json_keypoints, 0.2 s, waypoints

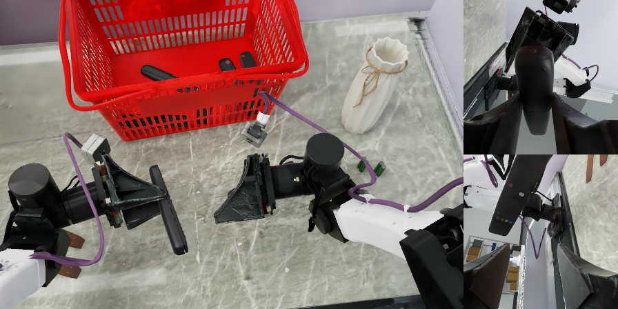R 245 19 185, -13 99 -3, 37 2 -93, 56. L 265 116 209, 36 -93 -9, 18 -3 98, 35. Camera 14 0 870, 44 0 -90, -1 -100 0
{"right": {"points": [261.1, -100.1, 188.7, 231.2, 18.0, 220.1, 259.2, 19.6, 149.9]}, "left": {"points": [221.9, 227.6, 219.6, 270.0, 115.4, 235.9, 260.0, 116.8, 181.5]}}

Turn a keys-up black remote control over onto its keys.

{"right": {"points": [237.3, -99.4, 173.0, 211.5, 22.5, 191.0, 264.0, 18.0, 136.3]}, "left": {"points": [209.2, 226.7, 201.6, 266.1, 125.3, 170.2, 255.6, 126.7, 153.2]}}
